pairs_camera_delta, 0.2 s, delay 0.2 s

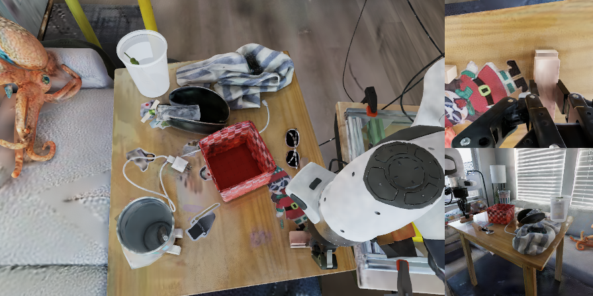R 178 179 596, 0 45 89, 1 89 -45, 24. Camera 649, 0 -45 -89

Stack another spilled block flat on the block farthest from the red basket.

position x=+0 y=+3 z=+0 rotation rx=+0.0 ry=+0.1 rz=+0.0 grip=-24
